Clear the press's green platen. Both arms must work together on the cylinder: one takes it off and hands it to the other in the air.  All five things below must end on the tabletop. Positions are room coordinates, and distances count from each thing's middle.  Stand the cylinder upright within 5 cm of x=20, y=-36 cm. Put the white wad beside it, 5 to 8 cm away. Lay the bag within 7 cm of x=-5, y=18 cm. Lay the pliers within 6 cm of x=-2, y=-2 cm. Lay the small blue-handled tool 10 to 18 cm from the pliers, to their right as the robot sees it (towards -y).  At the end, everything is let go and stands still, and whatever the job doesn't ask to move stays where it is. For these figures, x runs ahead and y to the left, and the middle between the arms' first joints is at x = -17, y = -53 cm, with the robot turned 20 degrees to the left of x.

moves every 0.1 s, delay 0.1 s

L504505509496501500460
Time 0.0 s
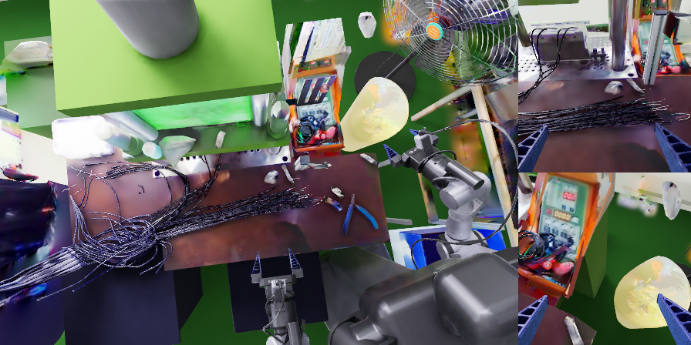C584 R621780312459560569586499552104e668774219 L513780215487529595599502513103e542718100

L508511518493502500460
L514511526492504500460
L515513528490504501466
L517512529489504501479
L518512529489504500492
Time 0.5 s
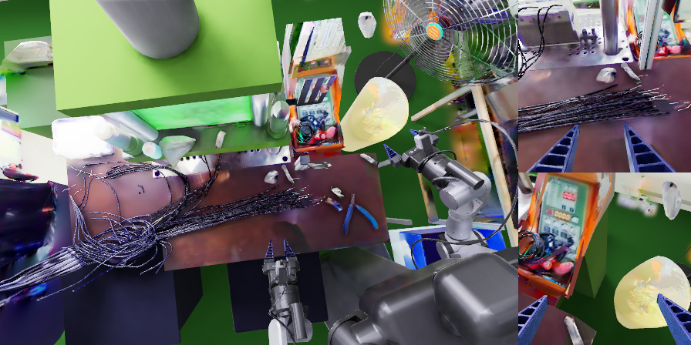C584 R621780312459560569586499552104e668774219 L518788226491546588600506508038e531724107

L519512528490504500500
L519513527490505500500
L521513526489505500500
L521512526488504501500
L524512525488505501500
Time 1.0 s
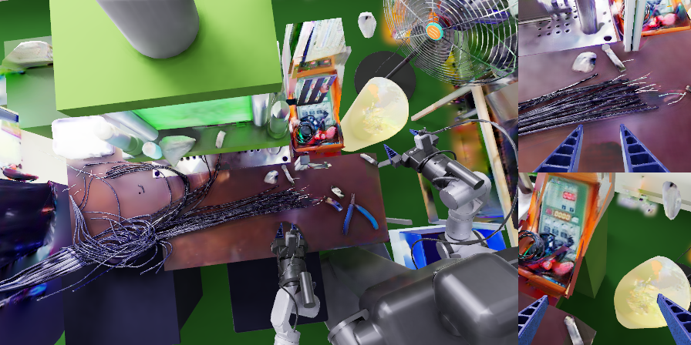C584 R621780312459560569586499552104e668774219 L528797239496565576600506500037e515736125

L525511524489505501500
L525513521488504501500
L527513519488505500500
L528512517489505501500
L528511514489504501500
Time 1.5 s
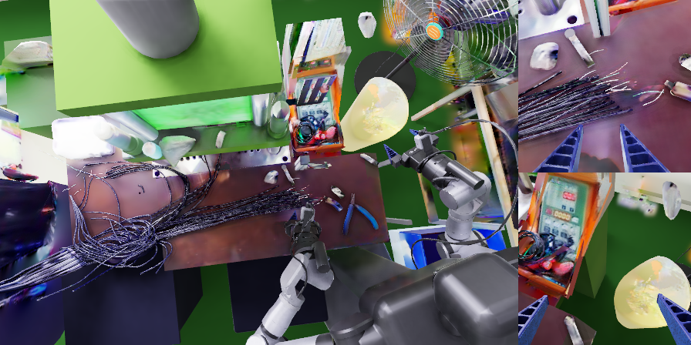C584 R621780312459560569586499552104e668774219 L541804248500581559599506491037e510750152

L532511510488504500500
L531510508489504501500
L532509505490504501500
L533508501490503501500
L533507498490503501500
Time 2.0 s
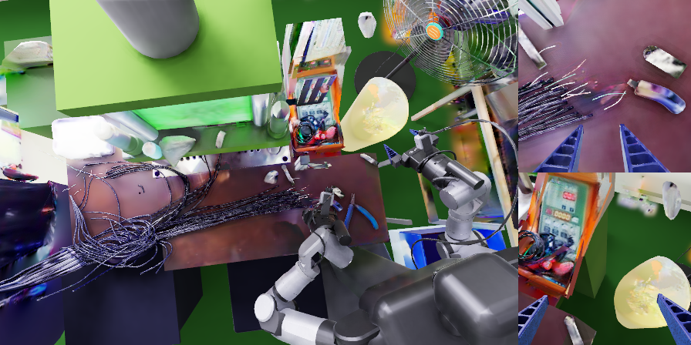C584 R621780312459560569586499552104e668774219 L558809251503591541598504483037e517759175

L533506496491503501500e514501536
L532505493492502501500e511497532
L531504491492503501500
L531504489493503500500
L529503488494502500500
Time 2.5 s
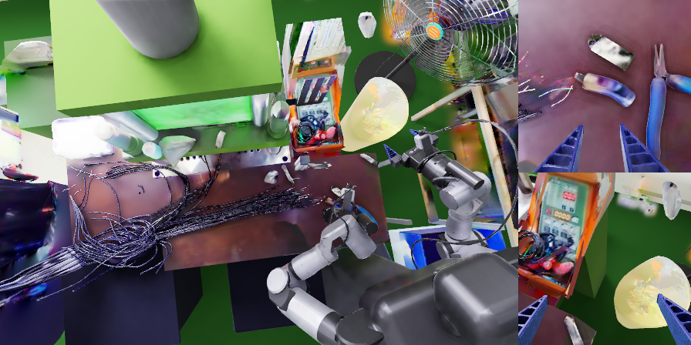C584 R621780312459560569586499552104e668774219 L575812247505596527598501478037e525760191

L517502492496501501500e501490520
L514501493497501501500e496486521
L513500493498502502500
L516500491497502500500
L511501494e501491514
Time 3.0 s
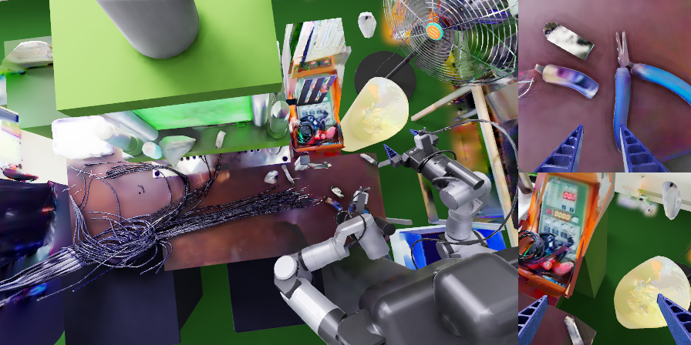C584 R621780312459560569586499552104e668774219 L585812242505598520597500476037e529758199

L508501496e497487516
L506500497499501501500
L507500496
L505500497e499489513
L504501497499500501500e496484515
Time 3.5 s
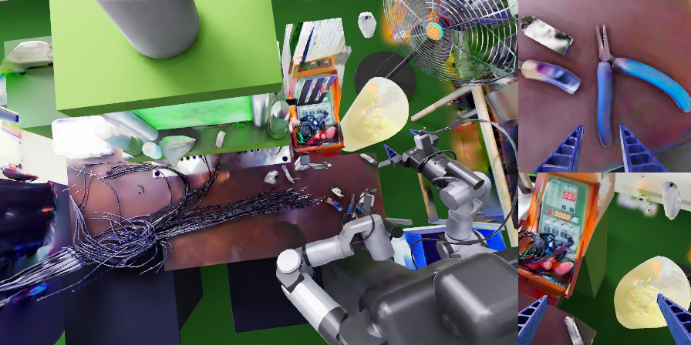C584 R621780312459560569586499552104e668774219 L589812240505598518597500476037e529754205

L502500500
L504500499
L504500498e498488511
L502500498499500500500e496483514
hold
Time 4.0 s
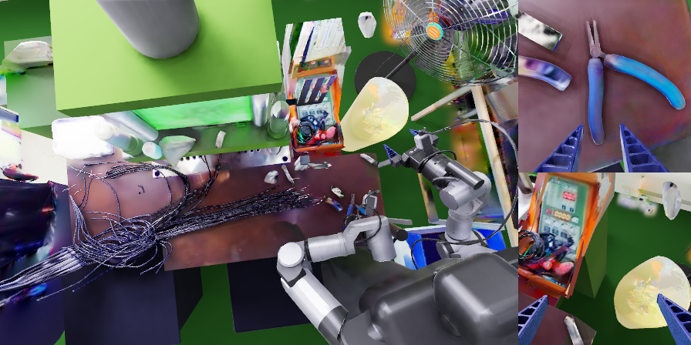C584 R621780312459560569586499552104e668774219 L591812239505598517597500475037e528750209

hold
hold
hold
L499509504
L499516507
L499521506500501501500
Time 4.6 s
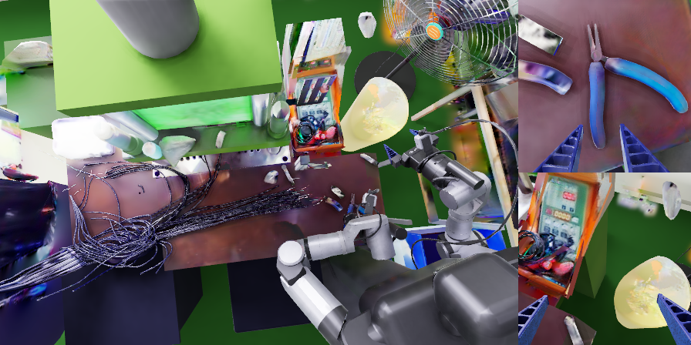C584 R621780312459560569586499552104e668774219 L591816241504598517597500475037e528749210

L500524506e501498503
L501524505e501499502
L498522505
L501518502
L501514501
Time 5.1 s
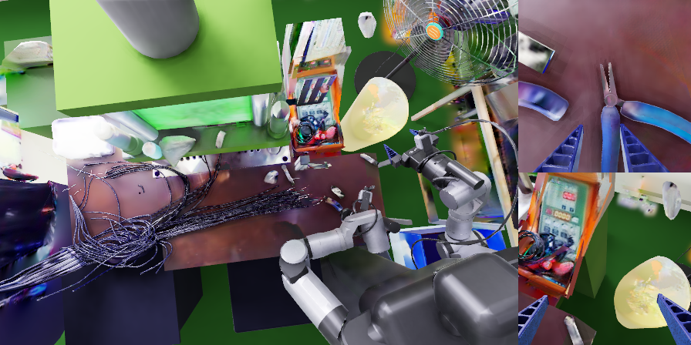C584 R621780312459560569586499552104e668774219 L591826243504598517597501475037e529749210

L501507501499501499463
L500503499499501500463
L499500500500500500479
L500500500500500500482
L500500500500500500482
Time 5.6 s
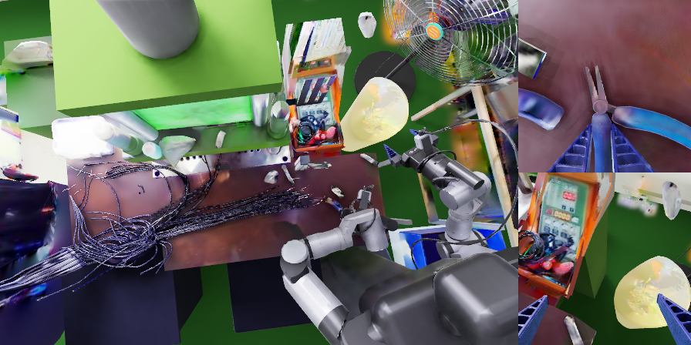C584 R621780312459560569586499552104e668774219 L591828243504599516597500474020e529749210

L500500500500500500482
L500489500
L500478500
L501471502
L501471501
L501483502
L501494502
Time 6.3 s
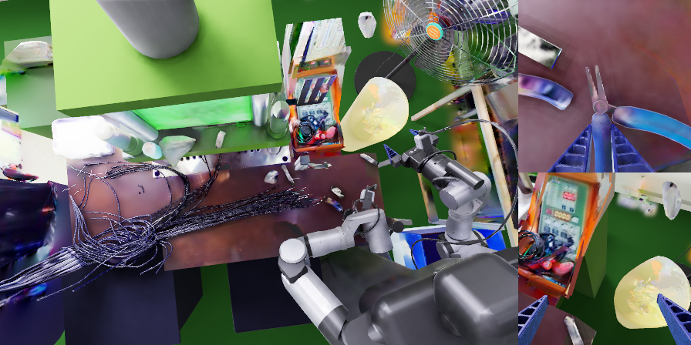C584 R621780312459560569586499552104e668774219 L591817244505598517597500474020e528747211

hold
hold
L489499497500496500490
L478499495500492500490
L471501492500490500490
L470500491500489500490
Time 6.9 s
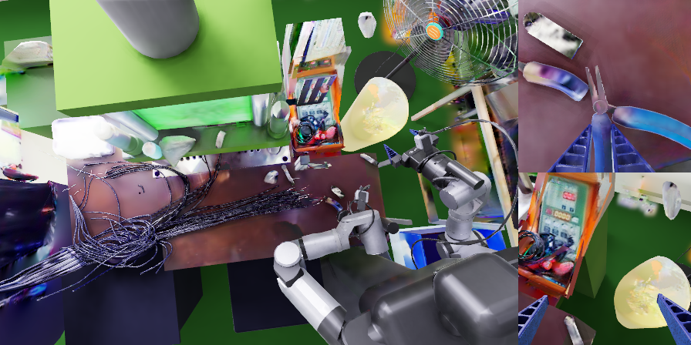C584 R621780312459560569586499552104e668774219 L583817242503599517599500484020e522745208

L469500491500488500490e475491483
L469500492500488500490e476489482
L468500491500489500490
L470500490500489499490
L470500491500489499490
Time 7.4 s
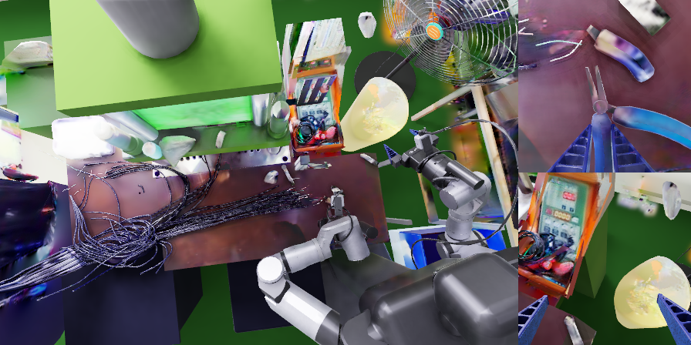C584 R621780312459560569586499552104e668774219 L566817237498599517600501506020e511741197

L469500491500488499490
L469500491500488500490
L469500491500488500490
L469500491500488499490
L469500491500488500490
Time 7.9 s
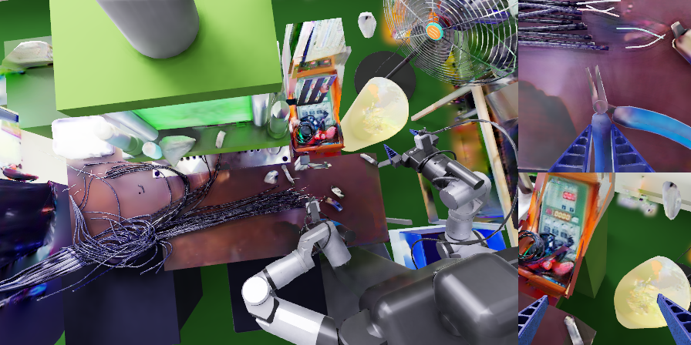C584 R621780312459560569586499552104e668774219 L547818232494599516595500530020e501735183

L469500491500488500490
L469500491500489499490
L468500491500488500490
L467501491500487500490e493490476
L468501491500488500490e494490476
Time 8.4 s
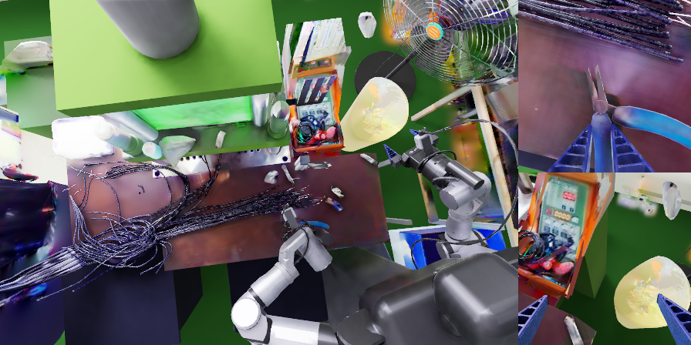C584 R621780312459560569586499552104e668774219 L532818228492599515588500548020e496728173

L467501491500488500490
L467500492500488500490
L466500492500487500490
L467501492500487500490
L466501491500488500490
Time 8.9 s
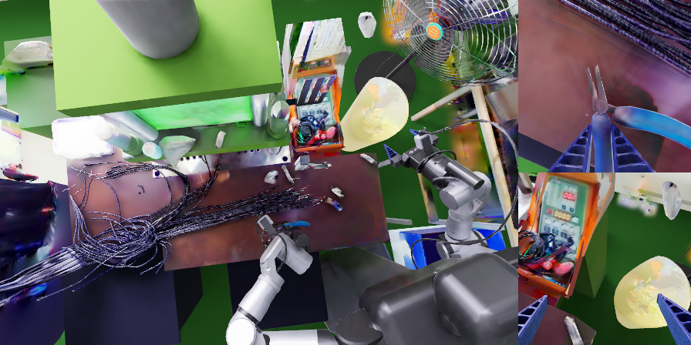C584 R621780312459560569586499552104e668774219 L513818222489599512573500568020e494720163

L466500491500488500490
L466500491500488501490
L467501492500488501490
L467501491500488500490
L466502491500488500490
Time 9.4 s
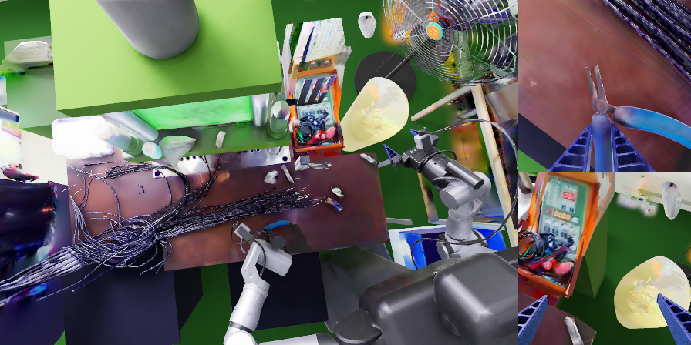C584 R621780312459560569586499552104e668774219 L498818218486599510558500581020e493715158

L468503492500489500490e501499492
L479502496500493500490e501502494
L487508497500495500490
L490513498500496500490
L490513497500497500490
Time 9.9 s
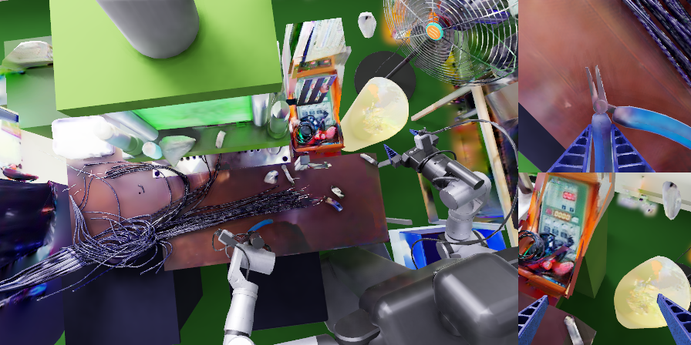C584 R621780312459560569586499552104e668774219 L487822215485599508547500588020e493716156

L492510497500497500490
L495507497
L498507499
L499507500
L500507500
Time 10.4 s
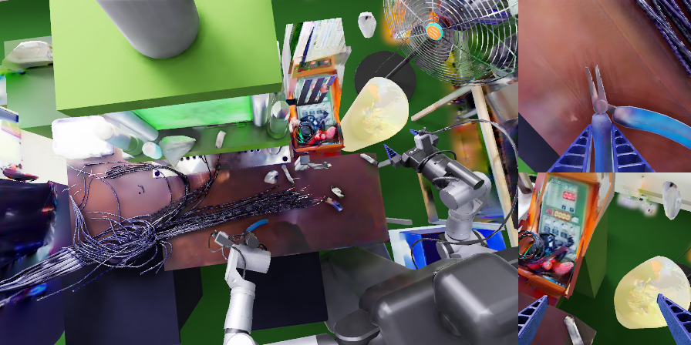C584 R621780312459560569586499552104e668774219 L485825215485599507544500590020e494718157

L500506499
L500506499
L500506499
L500506500
L500504500
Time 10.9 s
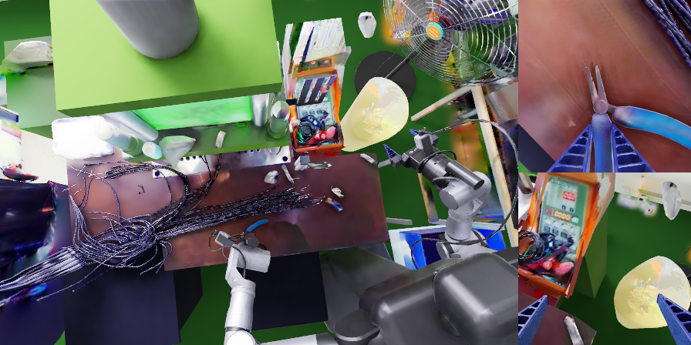C584 R621780312459560569586499552104e668774219 L485828215485599507544500590020e494720157

hold
hold
hold
L500500500500500500514
L500500500500500500509
L500500500500500500505
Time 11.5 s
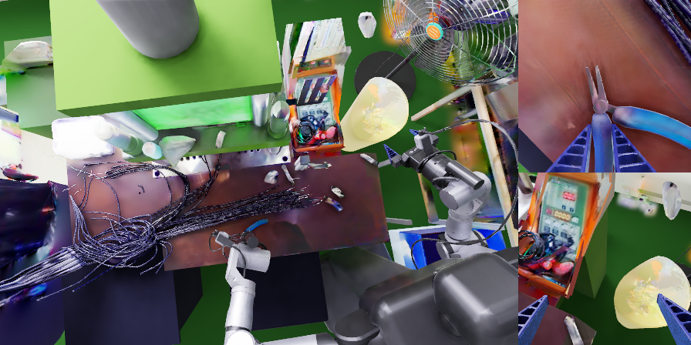C584 R621780312459560569586499552104e668774219 L485828215485599507545500590028e494720157

hold
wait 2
L501488499
L503476499
L509469502501501501517
L517468504501502501517
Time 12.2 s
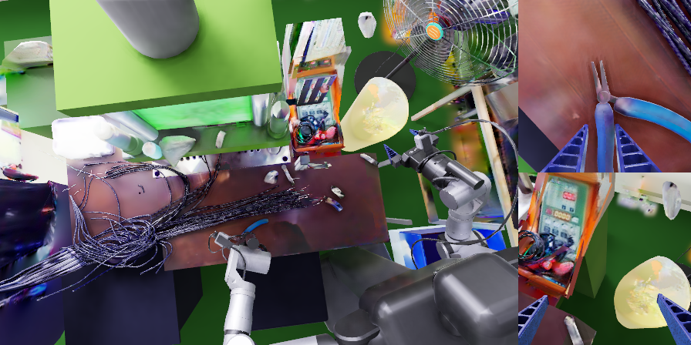C584 R621780312459560569586499552104e668774219 L486820215484598508544500590035e493716156

L525476507501503501509
L530484510501503501500
L534489511501504501500
L534491512502505501500
L535492512502505501500
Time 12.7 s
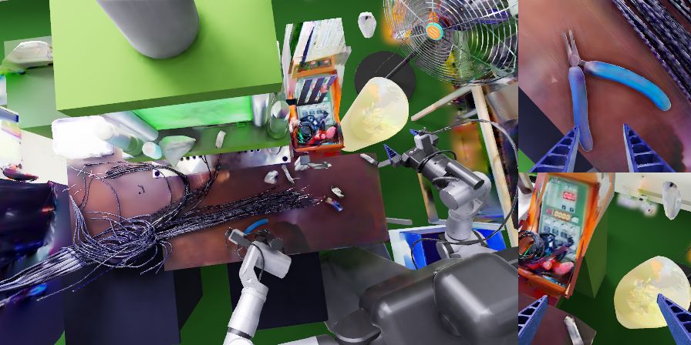C584 R621780312459560569586499552104e668774219 L502811220482598511550500587044e493715158

L534493511502504502500
L535494511502504502500e503523511
L535494510501504501500e504526514
L535494512501504501500
L533495513502504502500
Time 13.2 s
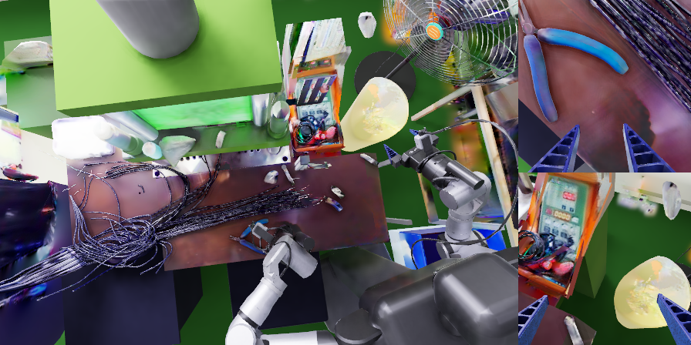C584 R621780312459560569586499552104e668774219 L517809225479597514555500584044e495725165

L534496511502505501500
L534497510502505501500
L534498511502504502500
L534498511501504502500
L534498511501504502500
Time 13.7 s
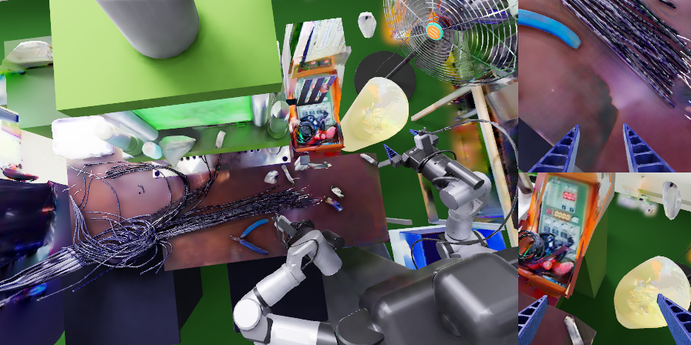C584 R621780312459560569586499552104e668774219 L535808231477596519561499579044e500736178

L533499511502504502500e514508535
L533501510501504501500e514503536
L531501511501505502500
L531502511502504503500
L532502511502504502500
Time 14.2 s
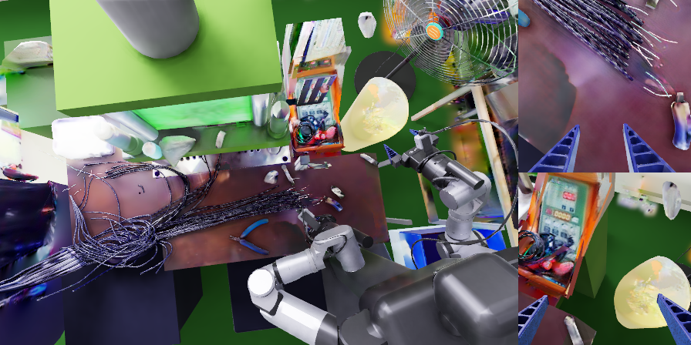C584 R621780312459560569586499552104e668774219 L554808238476594524567499574044e511742197

L532503511501504502500e523498534
L531504511501503502500e524494536
L530504512502504503500
L529505510501503502500
L517503506
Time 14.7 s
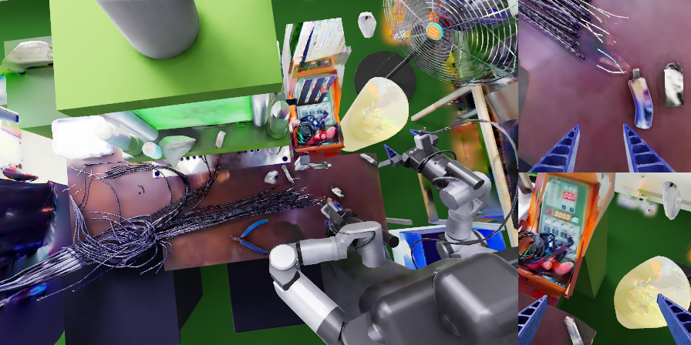C584 R621780312459560569586499552104e668774219 L570811243475593527572499570044e523744210

L513503506501501502500e513488519
L516504506501502502500e515484523
L516503507501503502500
L511502505
L509502504501501501500
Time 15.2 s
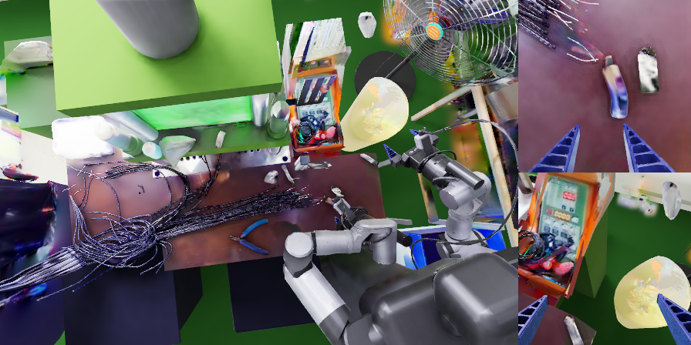C584 R621780312459560569586499552104e668774219 L578812246474592529574500567044e531740218

L507502503e508484514
L506501502e507479516
L504499505
L504501502500501501500
L504502501e506486510
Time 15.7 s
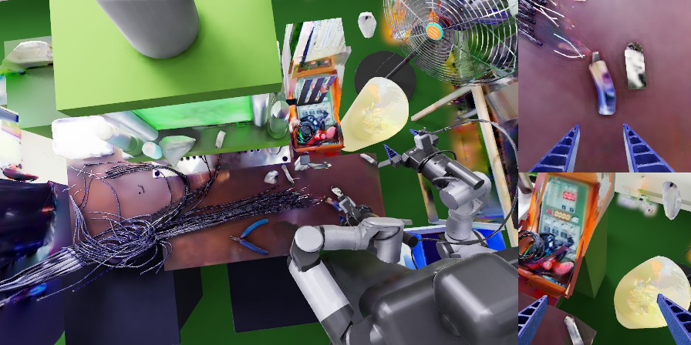C584 R621780312459560569586499552104e668774219 L581813247473592530575500567044e535736223

L504501502e507482512
L503499504
L503500502501501500500
Le503492505
Le503491505
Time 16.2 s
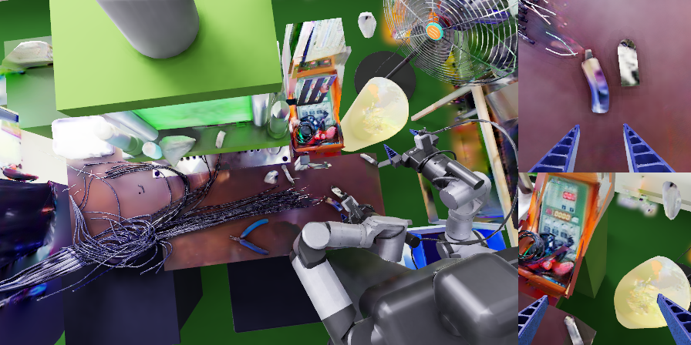C584 R621780312459560569586499552104e668774219 L583814248474592531575500566044e537733226

hold
hold
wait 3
L497508501
L495515504
L492521505
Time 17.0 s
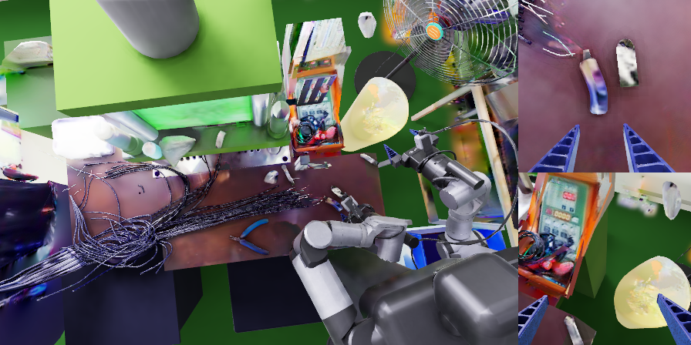C584 R621780312459560569586499552104e668774219 L582816249474591531576499566044e537731226

L491523506e500503499
L491523506e500503499
L491520508
L494516505
L496513503
